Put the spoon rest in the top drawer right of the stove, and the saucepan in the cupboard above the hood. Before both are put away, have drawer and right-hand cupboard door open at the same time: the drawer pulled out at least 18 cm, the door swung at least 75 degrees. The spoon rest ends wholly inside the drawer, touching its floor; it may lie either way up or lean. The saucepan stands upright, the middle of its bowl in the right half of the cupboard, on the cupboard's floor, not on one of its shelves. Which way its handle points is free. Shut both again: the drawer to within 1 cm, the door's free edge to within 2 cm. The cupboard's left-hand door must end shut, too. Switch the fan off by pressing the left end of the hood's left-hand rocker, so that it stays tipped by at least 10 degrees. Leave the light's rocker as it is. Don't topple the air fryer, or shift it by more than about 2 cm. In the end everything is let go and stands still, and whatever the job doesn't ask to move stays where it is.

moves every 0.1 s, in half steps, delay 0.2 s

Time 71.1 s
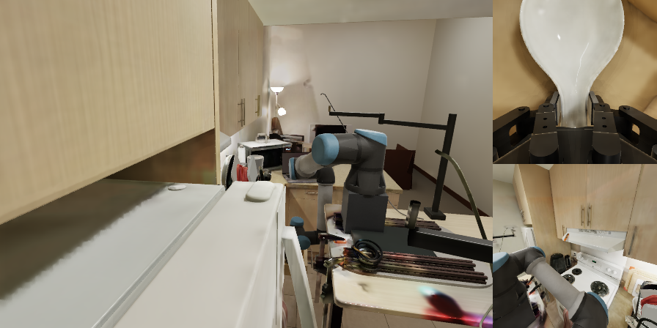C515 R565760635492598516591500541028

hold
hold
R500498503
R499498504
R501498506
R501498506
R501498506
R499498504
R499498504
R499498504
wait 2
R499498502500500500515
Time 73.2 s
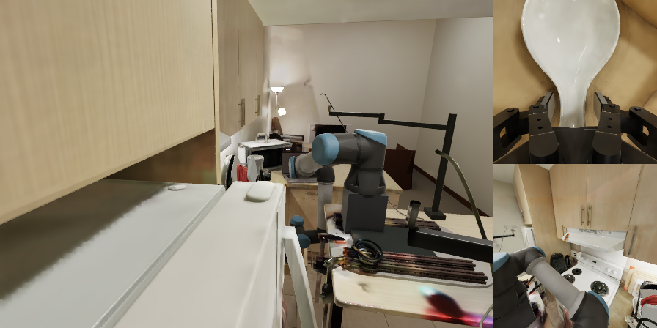C515 R566758635493598516591500541043

R522360501500490503500
R544376497503472507491
R565396495504456508491
R589430490506436512482
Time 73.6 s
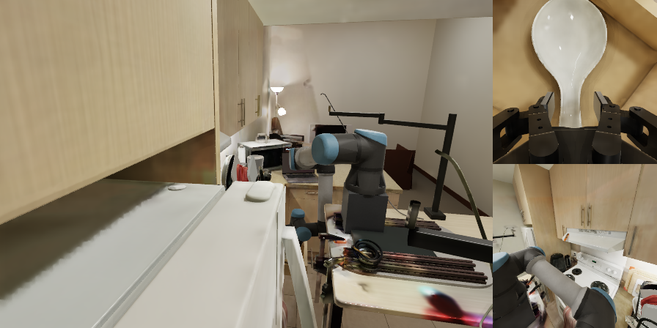C515 R567746636492598516590500543043

R605458488508420516483
R617476486510410517482
R625488485510404520482
R626494483512402521482
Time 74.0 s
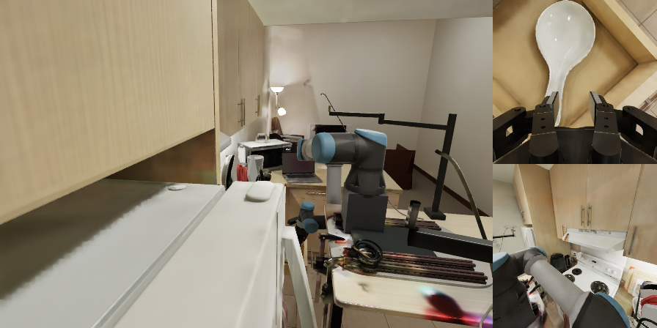C515 R578735635483597515575503566025

R625498482512404521482
R613516481508412523483
R603532481505420524485
R577564479498436526492
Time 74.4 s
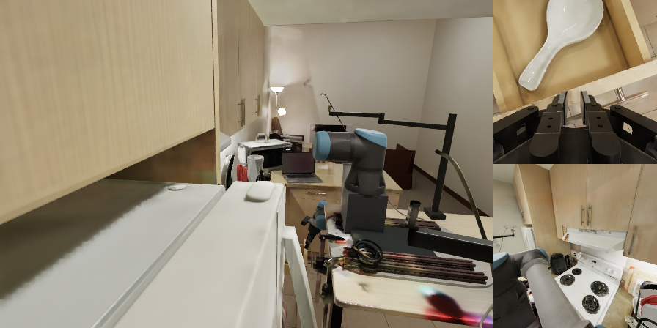C515 R591735634472595510547505588012

R554590480496452526493
R531608478490470527500
R514618478487482525500
R504604478488490521500
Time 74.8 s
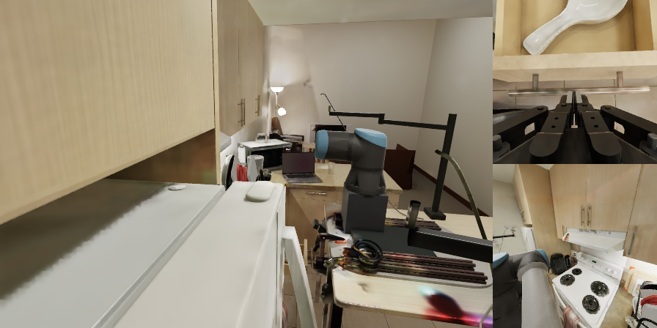C515 R602741633461592501519507598001

R497586480488494516499
R495560484492498511499
R493538485495498506499
R495524486
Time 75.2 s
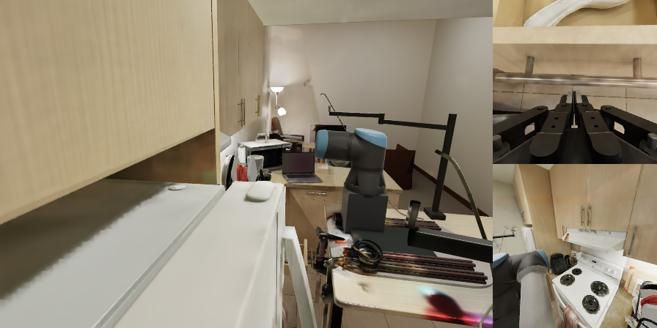C515 R604753631453588494513513598001

R494514488
R494510488
R494508488
R495506489
